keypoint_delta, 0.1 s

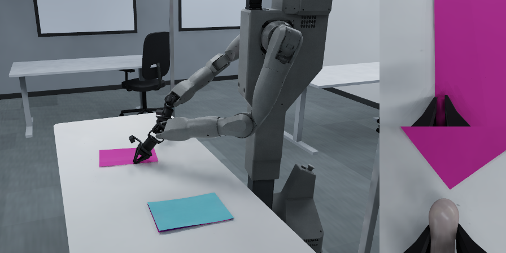R -169 805 2101, -28 73 -63, -91 0 41, 26. L -280 855 1815, -63 76 -13, -21 0 98, 9. Base. Camera 869, 0 34 94, 100 0 0

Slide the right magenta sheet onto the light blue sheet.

R500500500491500504509500496 L511488493503501494499501511 B500500500
